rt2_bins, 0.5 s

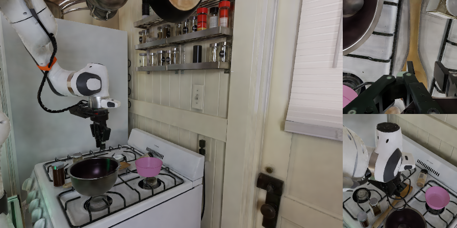R 386 188 164, 1 0 -100, -11 99 0, 31. Camera 77 -646 463, 64 75 -18, 76 -64 2

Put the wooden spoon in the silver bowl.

0 128 129 88 128 128 128 165
